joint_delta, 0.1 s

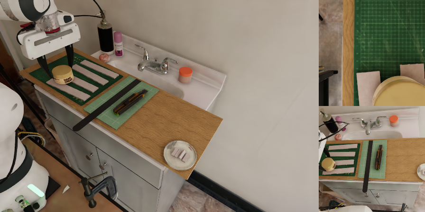R joints 13 -11 21 -156 4 145 -13, 334 210 73, -2 1 -100, 100 -3 -2, 82. Camera -36 -420 533, 63 34 -70, 53 -85 7

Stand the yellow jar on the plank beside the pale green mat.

R491519512493466534527501
